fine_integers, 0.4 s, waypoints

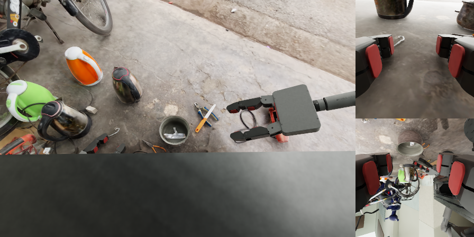R 424 -246 254, 1 85 -53, -100 1 1, 106. L 407 349 28, 80 -48 -36, -51 -86 0, 106. Base. Camera 139 1 938, 41 -1 -91, -1 -100 0
42449,-24562,25407,-15908,16206,8918,10600,40705,34874,2755,22818,-6207,15693,10600,0,0,0

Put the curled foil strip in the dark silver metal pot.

42460,-24559,25428,-15923,16250,8869,10600,40780,35615,2788,22812,-6281,15504,10599,0,0,0
